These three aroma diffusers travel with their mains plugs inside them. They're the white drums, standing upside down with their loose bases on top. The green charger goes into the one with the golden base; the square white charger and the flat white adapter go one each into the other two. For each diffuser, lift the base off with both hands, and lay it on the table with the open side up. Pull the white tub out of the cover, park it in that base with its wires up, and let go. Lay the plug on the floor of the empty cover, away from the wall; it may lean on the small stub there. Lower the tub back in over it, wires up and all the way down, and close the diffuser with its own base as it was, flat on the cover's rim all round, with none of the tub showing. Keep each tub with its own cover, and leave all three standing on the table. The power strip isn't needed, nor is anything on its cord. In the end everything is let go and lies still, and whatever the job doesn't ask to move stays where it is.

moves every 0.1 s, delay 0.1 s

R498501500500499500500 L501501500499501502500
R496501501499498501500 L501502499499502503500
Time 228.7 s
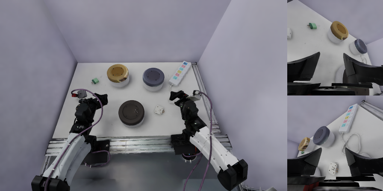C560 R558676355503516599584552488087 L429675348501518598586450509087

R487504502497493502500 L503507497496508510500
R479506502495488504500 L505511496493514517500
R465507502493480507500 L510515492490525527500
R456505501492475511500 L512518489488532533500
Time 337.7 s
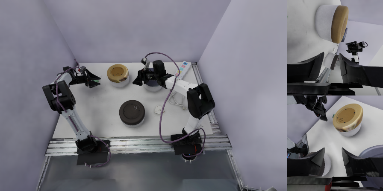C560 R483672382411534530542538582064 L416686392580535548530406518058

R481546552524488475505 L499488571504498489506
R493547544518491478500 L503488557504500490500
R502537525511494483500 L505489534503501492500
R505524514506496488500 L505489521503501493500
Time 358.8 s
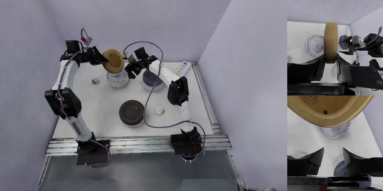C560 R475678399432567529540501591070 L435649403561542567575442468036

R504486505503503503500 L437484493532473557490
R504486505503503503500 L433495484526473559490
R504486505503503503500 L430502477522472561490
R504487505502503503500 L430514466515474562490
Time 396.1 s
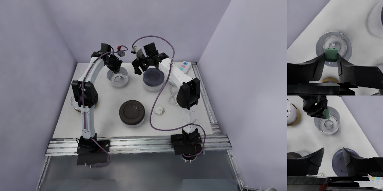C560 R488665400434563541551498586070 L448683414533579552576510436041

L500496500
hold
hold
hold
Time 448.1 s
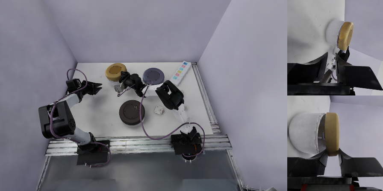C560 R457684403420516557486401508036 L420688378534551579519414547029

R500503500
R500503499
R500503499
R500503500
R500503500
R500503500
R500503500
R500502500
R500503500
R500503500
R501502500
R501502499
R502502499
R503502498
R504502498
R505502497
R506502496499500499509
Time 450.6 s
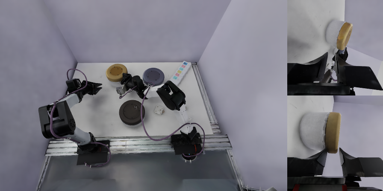C560 R461687399420520557483402511046 L420688378534551579519414547029

R517483490500500499505
R517469489503499502508
R517460489505499504505
R513458493507499505505
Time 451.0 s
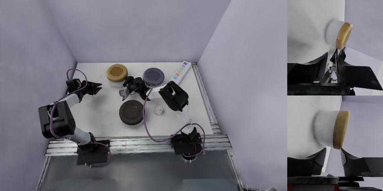C560 R467693395423530556476405518054 L420688378534551579519414547029

R508458496508499506500
R502461499508498506500
R499463500508498506500
R498463502508498506500
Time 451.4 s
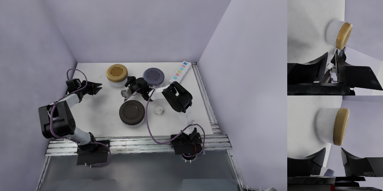C560 R470691393423532556475405519057 L420688378534551579519414547029

R498462502508498506500
R497462502508498506500
R497461502508498507500
R497463502508498506500
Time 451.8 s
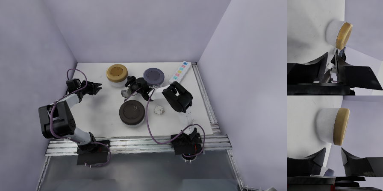C560 R470690393423531556475405519057 L420688378534551579519414547029

R497472502507498505500
R497484502505499503500
R497494502503499502500
R498499501
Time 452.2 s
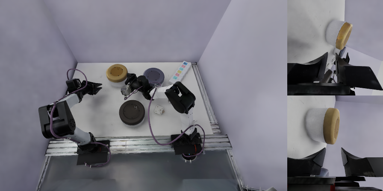C560 R470682394421524556480403514057 L420688378534551579519414547029

hold
R499502501
R500504501
R500505501
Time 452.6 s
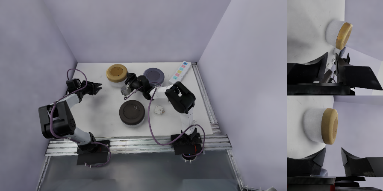C560 R469681394421522556481403512057 L420688378534551579519414547029

R500504501
R500505501
R500505501
R500505501
R500504501
R500504501
R500504501
R500503501
hold
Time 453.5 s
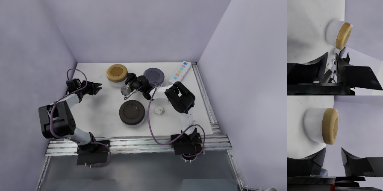C560 R469682394421523556481403512057 L420688378534551579519414547029

hold
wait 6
R500498499 L500499500501501501500
R499496498 L501497500503501503500
R500488497499498500500 L505490500508506508500
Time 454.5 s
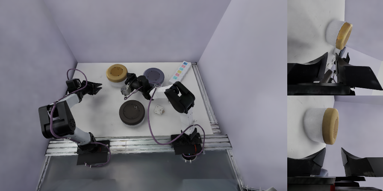C560 R469682394421523556481403512057 L420688378534551579520414547029

R501481495497496500500 L508482501513510513500
R505473494494493499500 L514473502522516521500
R509464493493492499500 L518464503529521527500
R517457494491492499500 L523460505535525532507
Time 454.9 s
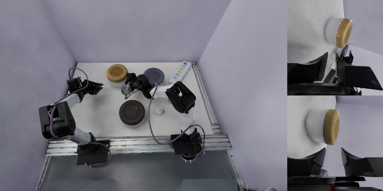C560 R470681394419527553478404515057 L423686378536549580533414538029

R522459494489492498500 L525461505537527535507
R530471494485493497500 L528465506539528536507
R537482494481494495500 L529467507539529537500
R545492494478495495500 L531469508540530537505
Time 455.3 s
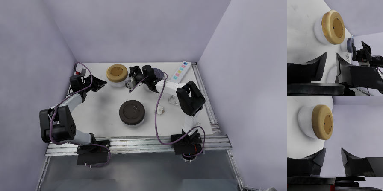C560 R477668397417530547478405521057 L430679379542538582565424502037

R550495494476496495500 L531470509541530537500
R556497492474497496505 L534473510542530537506
R560498490473498498505 L535477510543529537500
R563500486472499500505 L538483512543529536505
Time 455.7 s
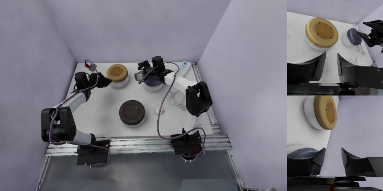C560 R494665402419541542475411538060 L440674382554529579581457460042

R564502483470500501500 L539488513542529536500
R564504479469500504500 L541494515542528535506
R562505477468501506500 L543496515543528535500
R559513474466501509500 L545498516544527534506
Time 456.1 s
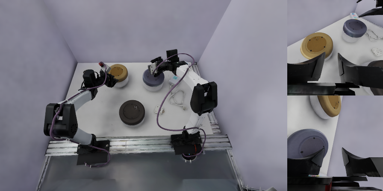C560 R516663406421549537479422559063 L453673386566523571572504431048

R556520472463501512500 L546500516545527533500
R548530472461501515500 L547502516546526532506
R543536472459501518500 L547504516547526531500
R533539472459501522505 L547506516548525531506
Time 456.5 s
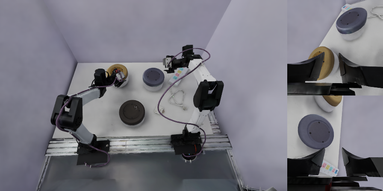C560 R538665406420551531491438578063 L467676391576523560543551426055

R525538473460501525505 L546506516548524530500
R513541474460501527505 L543506515548522529506
R504542476461501528500 L540506515548520527500
R493539478466500527500 L531504513543516523505
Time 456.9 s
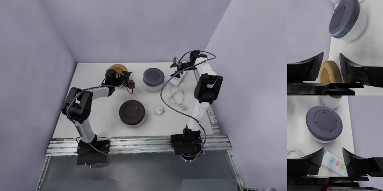C560 R551679406413545520504467594068 L481682396583525550506585448061

R487533480470500524500 L524503513539513520500
R484518482478499520500 L514498510529508514500
R485504485484500515500 L508494508521505509500
R487493487489500512500 L503493505513502505500
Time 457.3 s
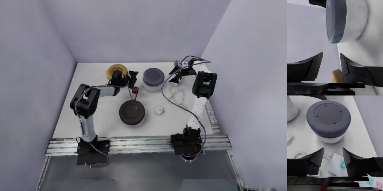C560 R551693404407535510508492599069 L489685399584526547482596478064

R489489487492500509500 L501494503508501502500
R490490488492500508500 L501496502504500501500
R491492488493500507500 L501498501
R491493489493500507500
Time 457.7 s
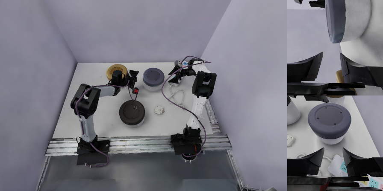C560 R550693403406533510508495599069 L489684400584526548478597487064

R491493489493500507500
R492494490493500506500
R495496491494500505500
R497499493495500503500
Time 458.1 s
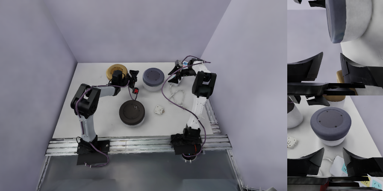C560 R549691402405529509509498600069 L490683400584525548478597488064

R498501496497500501500
R499503498
R500503499
R500503499
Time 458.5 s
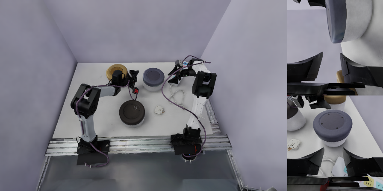C560 R549690401404527509509501600069 L490683400584525548478597488064

R500503500
R500503500
R500503500
R500503500
R500503500
R501502500
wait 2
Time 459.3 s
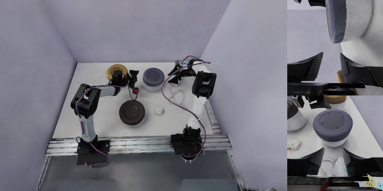C560 R549690400404527509509501600069 L490683400584525548478597488064

hold
R497501500 L503500499500500499500
R494501500 L507500499501500498500
R485500500 L517499497502500495500
R477495500 L526498495503500493500
R477490501503499499500 L524497496503500493500
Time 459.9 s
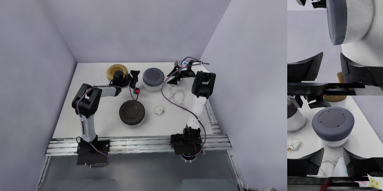C560 R547694400404527508510506599069 L493683400585523548480597489064

R481480504506500499500 L518495497503499494500
R491475508509501499500 L507494501503498496500
R498476507508501499500 L500493503502498497500
R500479506507501500500 L497495504502498498500
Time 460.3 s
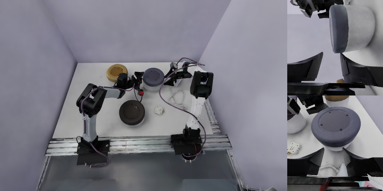C560 R541695399404528506509507599069 L500683398586518547484598491064

R500481504506500500500 L497498503
R500481504506500500500 L497499503
R500481503506500500500 L497500502
R500482503505500500500 L497500501
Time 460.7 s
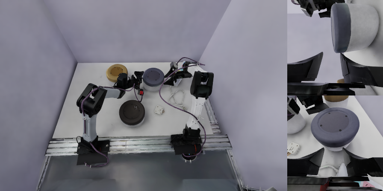C560 R541695399404528507509506599069 L500683398586517548485599492064

R500484503505500500500 L498500501
R500490503503500500500
R500496502
R500500502
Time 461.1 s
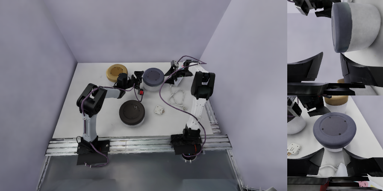C560 R541690399404528508509502600069 L499682399586516549486599493064

hold
hold
hold
R500502500
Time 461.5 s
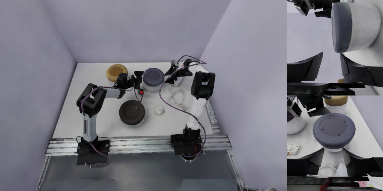C560 R541690400404528508509501600069 L499682399586516549486599493064

R500502500
R500502500
R500503500
R500503500
R500503500
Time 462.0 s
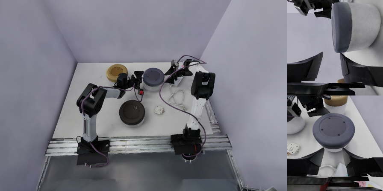C560 R541690400404528509509501600069 L499682399586516549486599492064

R500503500
R500503500
R500503500
R500503500
R500503500
R498503500 L501501498
R497502499 L503500498
R493500498499499501500 L507499496500503499500
R488498497499499502500 L511497495500504499500
R484498496499498503500 L516496493501505498500
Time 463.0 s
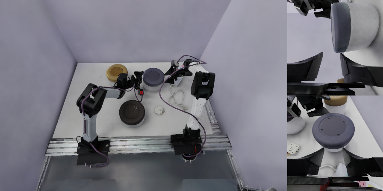C560 R541690400404528509509501600069 L499683398586516549486599492064

R482497495499498503500 L520494491501507498500
R485497494499498502500 L519493492501507498500
R485496493500497502500 L521492491501508498500
R485495493501497502500 L521492491501508498500
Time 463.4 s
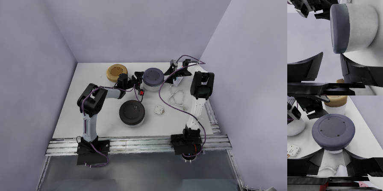C560 R539690401404526509510503599069 L500683398586517549486599492065

R485494493501497502500 L521492490501508498500
R485493493501497502500 L521490490501508498500
R486493493501497502500 L521487490501508497500
R485489493502497502500 L520481490502508497500
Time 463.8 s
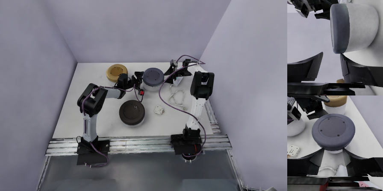C560 R539691401404526509510504599069 L500683399586517549486599492065

R485486493502496502500 L520474489503508497500
R485483493502496503500 L521467489503508497500
R485480494503496503500 L520460489504508496500
R485477495504496503500 L520454488505508496500
R485475495504496503500 L520447488506508495500
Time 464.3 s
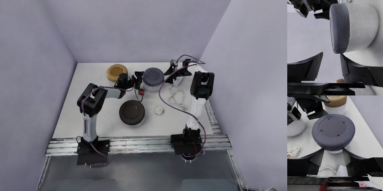C560 R539690401404526509510505599069 L500683399586517549485598491065

R487474494504497503500 L522444487507508495500
R488474494504497504500 L523444487507509495500
R493476493504497504500 L528452485505509496500
R497477493504497504500 L532460485504508496500
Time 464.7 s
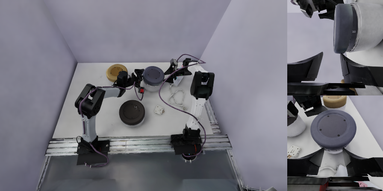C560 R539689401404526509510504599069 L500676399586515549486599493065

R501479492503497504500 L536467483503508497500
R502485490501498504500 L537472482501508498500
R498495490499497504500 L535480482499508500500
R495504490498497504500 L533486483497508502500
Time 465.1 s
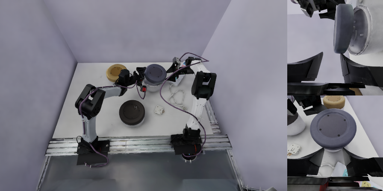C560 R543685402404526510510499599069 L504672399586514550486599495065

R491509492498497504500 L530492484495508504500
R488511492499497504500 L529497484494508506500
R487512492499497504500 L528500484494508507500
R486515492499497504500 L528504483493508509500
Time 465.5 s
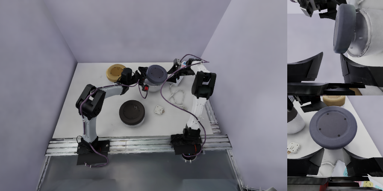C560 R545688402404526510510500599069 L507673400584521549482598489065

R486518492499497504500 L529506483493509509500
R486518492499497504500 L529507483493509509500
R486513493500497504500 L528507483495509507500
R486508493500497504500 L526509483495509506500
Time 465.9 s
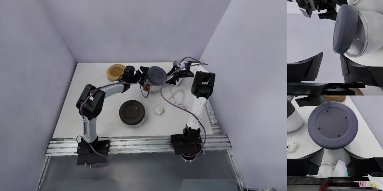C560 R545694401404526510510501599069 L508674400582530548475595483065

R486503493500498504500 L523508483496509504500
R486499493500498504500 L523505482497509503500
R487499493500498504500 L520501483499509501500
R489496494500498503500 L517497486500508501500
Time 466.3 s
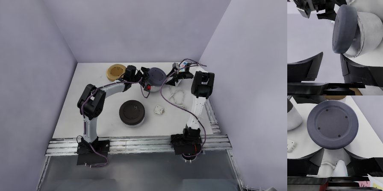C560 R545697401404526510510501599069 L509677400581535547471593479065

R494499495500498502500 L510493490501506500500
R498503494500498500500 L503490494502504501500
R500505494500499499500 L499490494504502502500
R503506495 L494490494507500503500
